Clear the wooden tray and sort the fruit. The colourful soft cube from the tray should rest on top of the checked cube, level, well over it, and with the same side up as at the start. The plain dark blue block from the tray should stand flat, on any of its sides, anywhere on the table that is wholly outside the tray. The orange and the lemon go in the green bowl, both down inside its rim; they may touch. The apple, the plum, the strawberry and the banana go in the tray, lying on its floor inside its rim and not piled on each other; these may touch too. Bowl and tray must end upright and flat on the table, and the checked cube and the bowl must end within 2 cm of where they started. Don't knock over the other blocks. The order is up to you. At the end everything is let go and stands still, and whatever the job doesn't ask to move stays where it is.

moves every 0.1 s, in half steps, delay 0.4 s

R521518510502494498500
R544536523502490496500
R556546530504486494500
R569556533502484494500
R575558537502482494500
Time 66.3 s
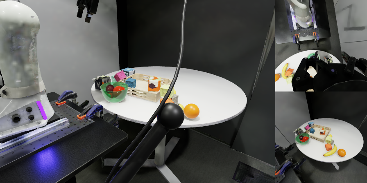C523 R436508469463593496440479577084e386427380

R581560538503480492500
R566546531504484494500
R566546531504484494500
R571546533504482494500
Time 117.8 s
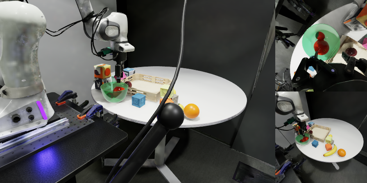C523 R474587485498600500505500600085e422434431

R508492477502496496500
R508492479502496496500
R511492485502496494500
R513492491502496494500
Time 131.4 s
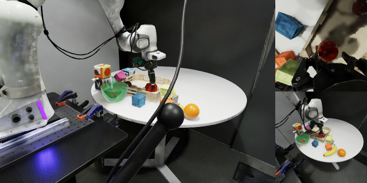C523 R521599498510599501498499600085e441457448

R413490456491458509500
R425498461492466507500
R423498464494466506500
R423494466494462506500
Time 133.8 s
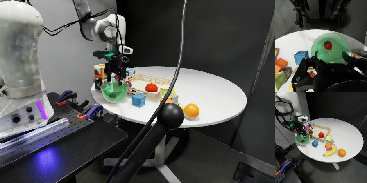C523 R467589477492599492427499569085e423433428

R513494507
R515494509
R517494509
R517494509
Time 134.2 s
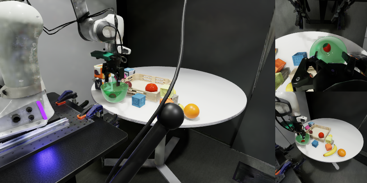C523 R464589476491599491425499566085e422433427

R515494507
R512496505
R510498503
R508500501
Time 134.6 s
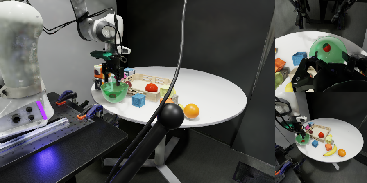C523 R464589476491599492424499565085e422432427

R506502502
R504502502
hold
hold
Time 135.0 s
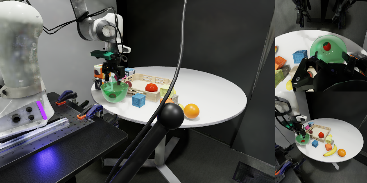C523 R465588477493599492423499564085e422432426

hold
hold
hold
hold
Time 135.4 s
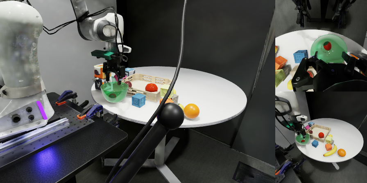C523 R466588477493599493424500565085e422432426

hold
hold
hold
hold
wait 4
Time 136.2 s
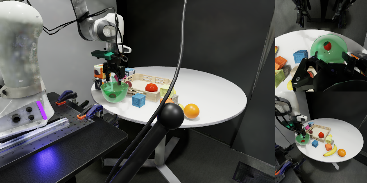C523 R466588477493599492424500565085e422432427

R496508500492504507477
R494518502485508513477
R494542500485508513480
R494562500491504509490
R494560500496504504500
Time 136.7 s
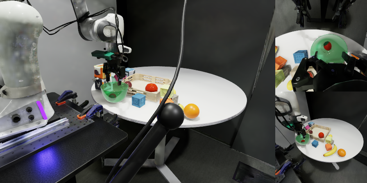C523 R466588477493599492424500565083e423433427

R490556501
R492550505
R493532509
R493530509
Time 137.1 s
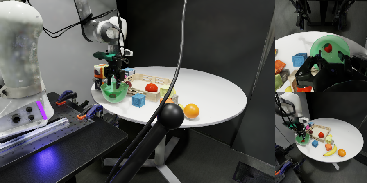C523 R465593476488598485426501567061e425435431

R493528509
R493528509
R495522508
R494522506
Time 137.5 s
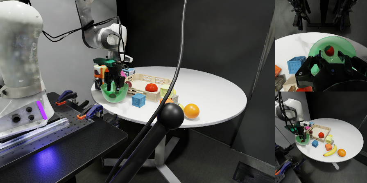C523 R465599474487598484426501567061e428439436

R496520506
R494522506
R494522506
R494520506
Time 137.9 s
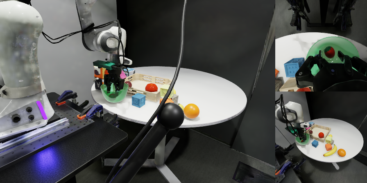C523 R464603474487598484426502567061e429441438

R496514506
R499510508
R499506508
R499504508
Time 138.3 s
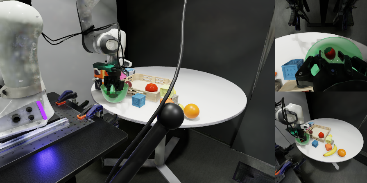C523 R464605474487598484426502567061e430442439

R497502508
R497502508
R496502506
hold
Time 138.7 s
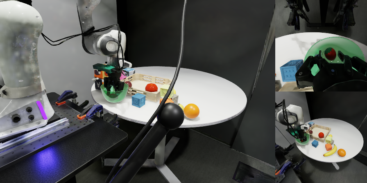C523 R464606474487598484426502567061e431443440

hold
hold
hold
hold
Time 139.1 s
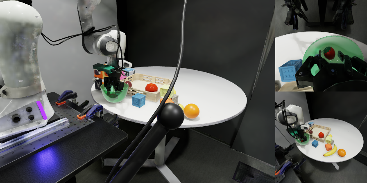C523 R463606475487598486427501568061e431443440

hold
hold
hold
hold
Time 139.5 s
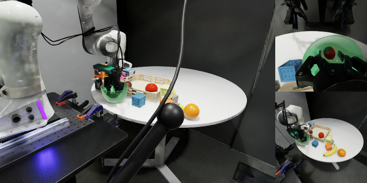C523 R464607475487598486427500568061e431443440

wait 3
R500498500500500500460
R500498500500500500460
R500498500500500500460
R500500500500500500460
R500500500500500500460
R500500498500500500460
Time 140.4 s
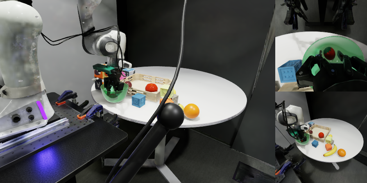C523 R463607475487598486427500568053e431443440

R500500498500500500460
R500500498500500500460
R502476502
R506452506
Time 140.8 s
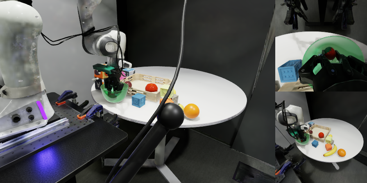C523 R463607475487598486427500568040e431443440

R515414515
R524382520
R543370533498502500490
R561372544496506500490
R570400549496520500490
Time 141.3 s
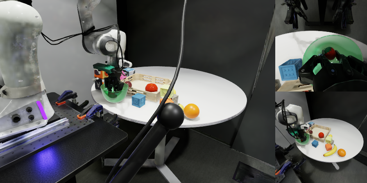C523 R464605476487598487427500568040e430442439

R574430551494534500490
R578462552492542501490
R581482558492546501490
R572498555492540503490
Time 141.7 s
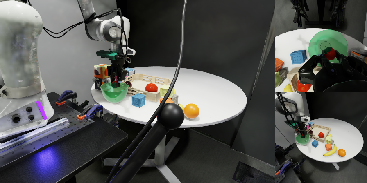C523 R469588482486598489428498569040e426436431

R577512558492542503490
R579520562492544503490
R564520549492536503490
R564534549492536503490
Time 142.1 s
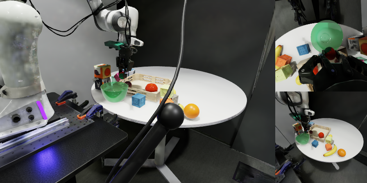C523 R479579489485599492441498581040e426436431

R564544549492538503490
R557566544494530502490
R553586538494520502490
R542594531492512503490
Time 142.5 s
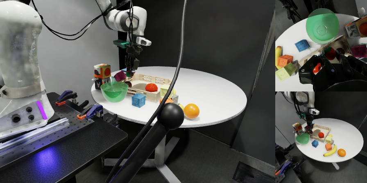C523 R488580497483598494456498590040e431441436

R534580526494508500490
R526572524496506500490
R518562521496504500490
R513556517
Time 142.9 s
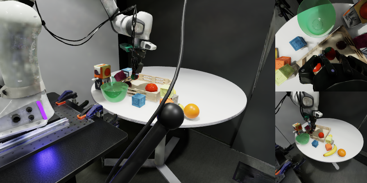C523 R495587501482598496467498594040e436447441

R511550513
R511544513
R509538511
R509534511
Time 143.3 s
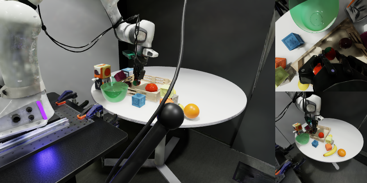C523 R497596503481598495468499595040e440454446

R509532509
R507534510
R507534510
R507530510
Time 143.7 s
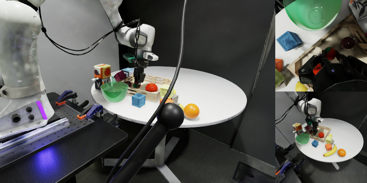C523 R498600503481598494468500595040e442457448

R507524510
R507518510
R507514510
R507514510
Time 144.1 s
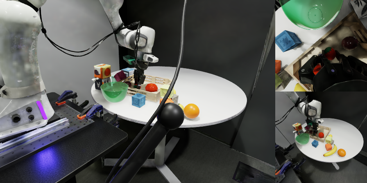C523 R498603503481598494469500595040e443459449

R505512508
R502510504
R500506502
hold
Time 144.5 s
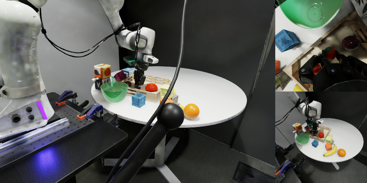C523 R498604504481598494469500595040e443460450

hold
R498496498
R498496496
R498496496
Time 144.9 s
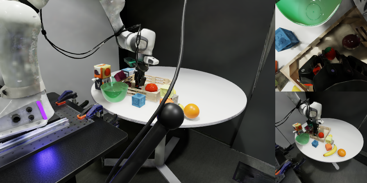C523 R499606505481598494469500595040e444462450

R498496496
R498496496
R498496496
R498496496
R498496496
R500496498
R500496498
R500496498
R500496498
hold
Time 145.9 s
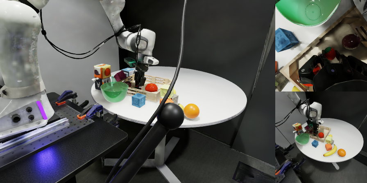C523 R499606505481598494470500595040e444462450

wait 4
R500500496500500500517
R498500496500502500517
R498500498500502500517
R498498498500500500510
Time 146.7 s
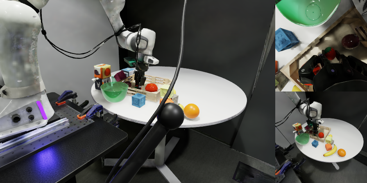C523 R499606505481598494470500595040e444462450

R498474498
R500450498
R510424473502500498500
R520406446502502496500
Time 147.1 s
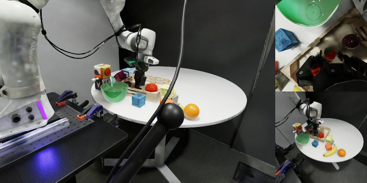C523 R499606505481598494470500595056e444461450

R528426420504504496500
R529452406508504495500
R529478402508502495500
R531496403510500493500
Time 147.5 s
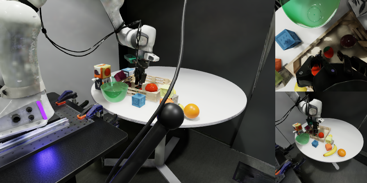C523 R500600504482598494470500595057e443458448

R531502409511500491500
R532502415511500491500
R534498417512500493500
R536496419514500493500
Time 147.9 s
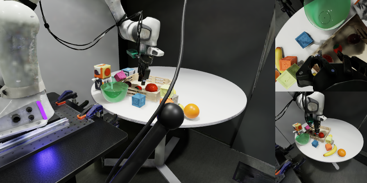C523 R505592490483598496474499596057e442450440

R540494421513500491500
R540494419513500491500
R540496417511500491500
R540496419511502491500
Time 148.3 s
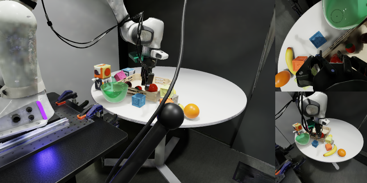C523 R509593476485599499475497597057e443447434

R542496419511502491500
R544494419511502489500
R546494418511500489500
R544494421511500489500
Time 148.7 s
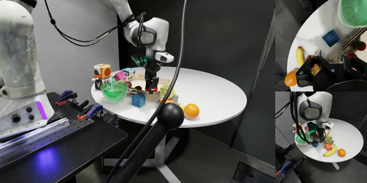C523 R514592462488599503476494597057e445444429

R543494427511500489500
R539496437509500491500
R534496449509500491500
R530496466507498491500
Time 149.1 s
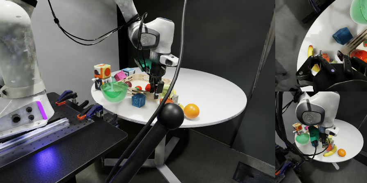C523 R519592449490599507478491597057e447443423

R526496476507498491500
R523496482505498492500
R523496484505498492500
R523496486505498492500
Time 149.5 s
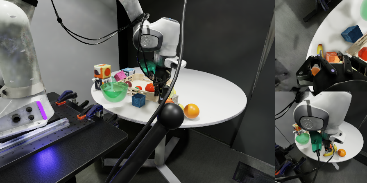C523 R523592438492599510480489597057e448443419

R523496486506498494500
R521496486506500494500
R521498486506500494500
R521498490506498494500
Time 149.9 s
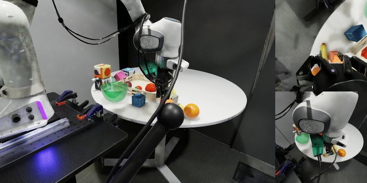C523 R525592434493599511480488597057e449443417

R520498495506498494500
R518498501504498494500
R516498505504498494500
R517498507504498494500
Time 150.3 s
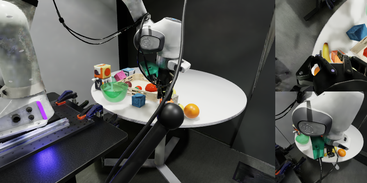C523 R526592431494599512480487597057e449443416

R517498507504498494500
R516498505504498494500
R514498503504498494500
R510500501
R506500502
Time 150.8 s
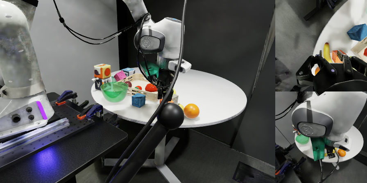C523 R526592430494599512480487597057e450443415

hold
hold
hold
R500530502500498500493
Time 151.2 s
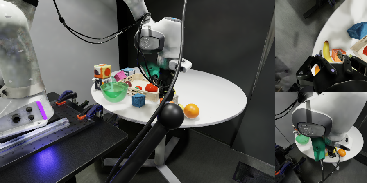C523 R528591431497599514479486597057e450443415

R502552502500498500493
R502556500
R502562500
R506558504
R510542505
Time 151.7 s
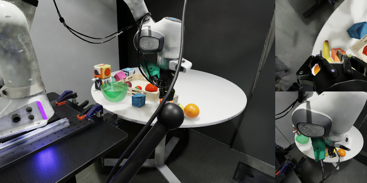C523 R528592431497599514478485597052e450443415

R512540505
R512536505
R512536505
R512530505
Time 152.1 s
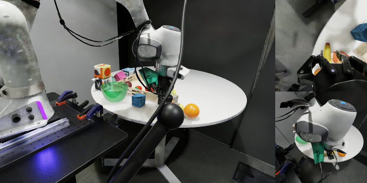C523 R527599431497599514478486597050e454446416

R512530505
R510528505
R510530503
R510532503
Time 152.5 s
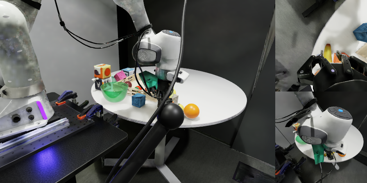C523 R527603432497599514478486597050e456449417

R510530503
R510524503
R510518503
R510514503
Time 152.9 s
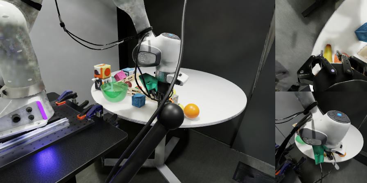C523 R527605432497599514478486597050e458451417

R510512501
R508510501
R506508502
R502506500
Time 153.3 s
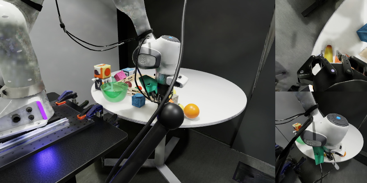C523 R527608432497599514478486597050e459452417

hold
hold
hold
R498496500
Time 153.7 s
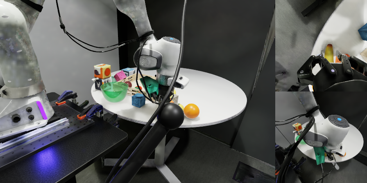C523 R528609433497599514478486597050e460453418

R498496500
R498496500
R498496500
R498496500
R498496500
R498496500
R498496500
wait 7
R496500498
R496500498500500502460
R496500498500500502460
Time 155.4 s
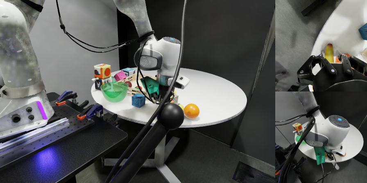C523 R528609433497599514478486597050e460454418

R496500498500500502460
R498500498498500500464
R500500498498500500472
R500500498498500500473
R500502498498500500473
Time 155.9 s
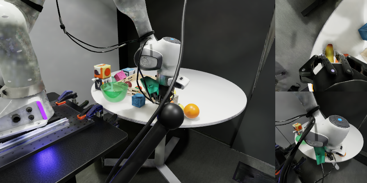C523 R528609433497599514478486596033e460454418

R500502498498500500473
R502476496
R504450496
R508408495
R508374497
R499356520
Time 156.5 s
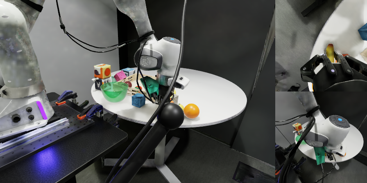C523 R528609433497599514478486597028e460453418

R489350543
R477386570500514500490
R470422586500526500490
R473460572498528500490
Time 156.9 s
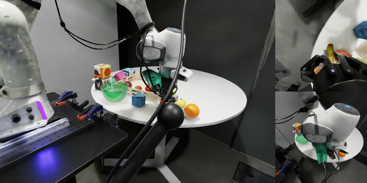C523 R530598432496599514477486596028e454448417

R475488572496526500490
R479500574496526498490
R482504582496526498490
R493504563496520496490
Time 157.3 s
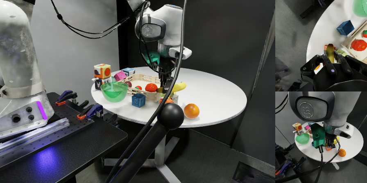C523 R528580442497599515483484597028e443438416

R493504567496520494490
R495504571498522494490
R494506583498524494490
R497506566498520494490
